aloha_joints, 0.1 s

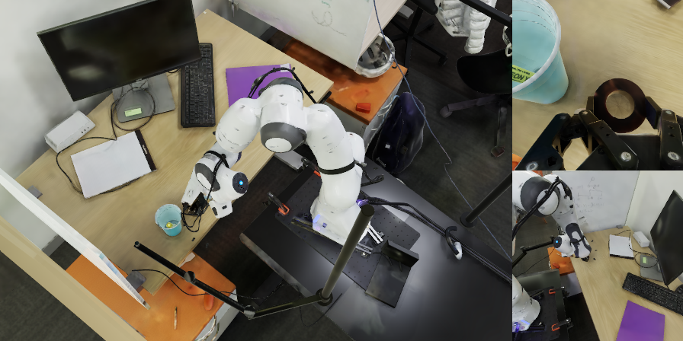R joints 29 25 6 -134 -153 163 -22, 415 313 41, 53 26 -80, 44 -90 0, 64. Camera -263 709 1733, 31 -34 -89, -75 -66 0
[0.505, 0.441, 0.112, -2.342, -2.671, 2.850, -0.388, 0.73]

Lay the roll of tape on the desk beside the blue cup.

[0.483, 0.505, 0.141, -2.321, -2.689, 2.801, -0.386, 0.27]
